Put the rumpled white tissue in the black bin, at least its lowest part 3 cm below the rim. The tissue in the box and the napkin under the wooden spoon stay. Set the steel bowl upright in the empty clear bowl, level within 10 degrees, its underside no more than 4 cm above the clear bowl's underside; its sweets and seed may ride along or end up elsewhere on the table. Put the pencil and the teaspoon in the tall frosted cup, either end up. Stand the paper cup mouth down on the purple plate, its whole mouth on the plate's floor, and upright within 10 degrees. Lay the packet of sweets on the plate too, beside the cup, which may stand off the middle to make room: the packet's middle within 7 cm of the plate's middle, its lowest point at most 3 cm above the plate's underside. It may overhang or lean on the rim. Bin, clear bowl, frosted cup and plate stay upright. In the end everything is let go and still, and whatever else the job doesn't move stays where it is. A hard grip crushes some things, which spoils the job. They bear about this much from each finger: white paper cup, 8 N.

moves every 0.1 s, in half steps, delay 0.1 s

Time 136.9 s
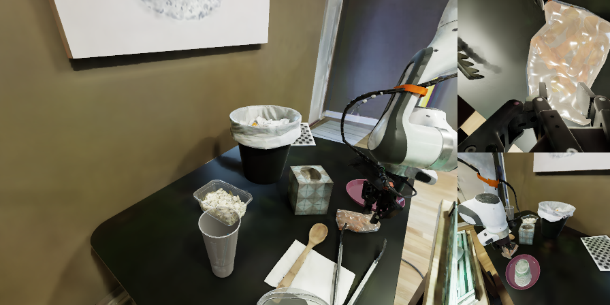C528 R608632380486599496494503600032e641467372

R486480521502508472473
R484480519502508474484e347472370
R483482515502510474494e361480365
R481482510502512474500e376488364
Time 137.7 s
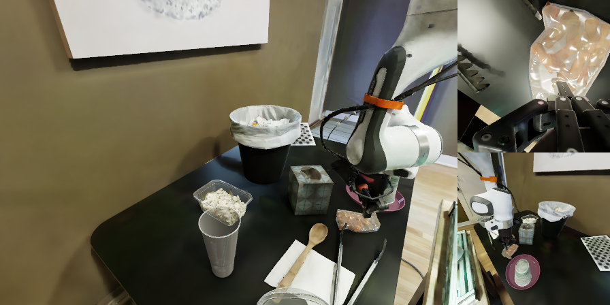C528 R605630380509599495501505600000e607461347

R494492518505502490500
R504498518
R512502523
R514504521
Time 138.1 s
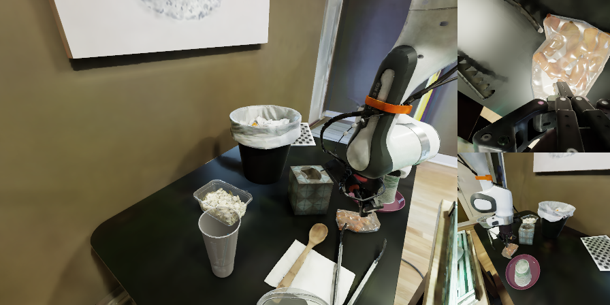C528 R603628379513599496503503600000e603461339

R512504519
R507504517
R503504512
R499502508
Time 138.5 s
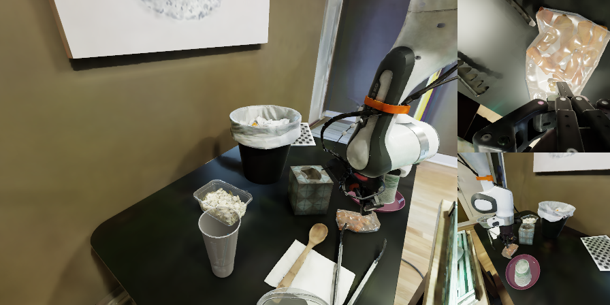C528 R604628381514599497504503600000e602461340

R500502504
hold
hold
hold
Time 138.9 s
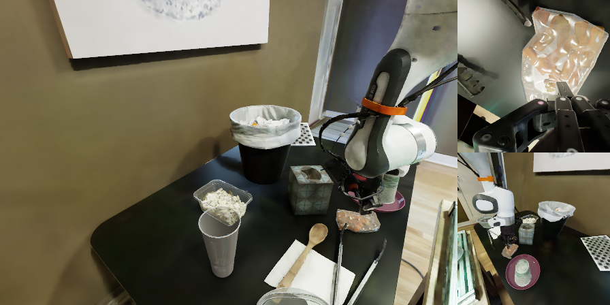C528 R604629382515599497503503600000e601462340

hold
Re486504481
Re466512459
Re449520439
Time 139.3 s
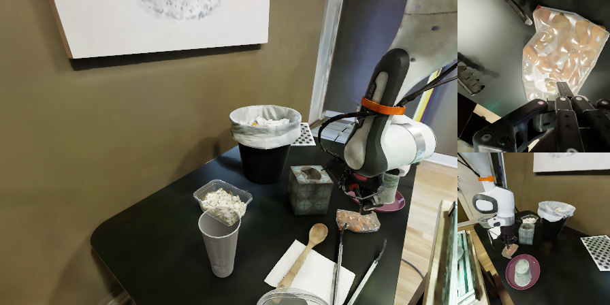C528 R605628382514599496503503600000e600462339

R494502499e436528424
R496504502e431536418
R502504504e431542416
R505502509e437544416
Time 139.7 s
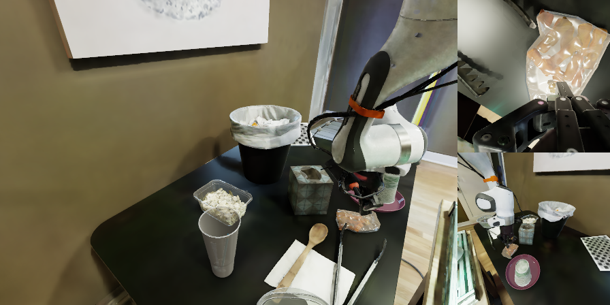C528 R604628381514599496503504600000e594465329

R505500509e443546417
R501500506e451546417
Re457548418
Re463548422
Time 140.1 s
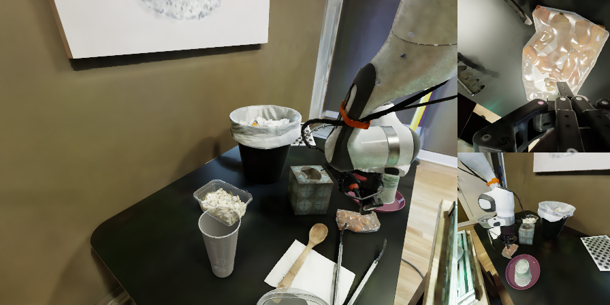C528 R604628382515599497503503600000e585471318

hold
hold
R498498496
R499498494
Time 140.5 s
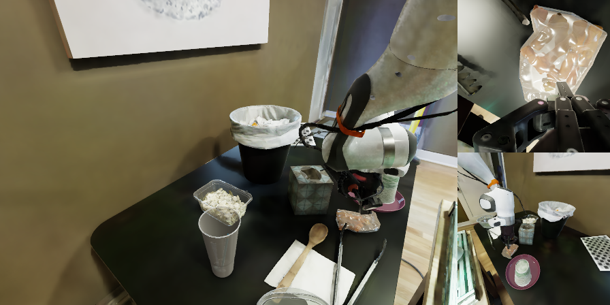C528 R604629382516599498502502600000e581477309

R496496496498502504500
R497498494
R497498494
R497500492
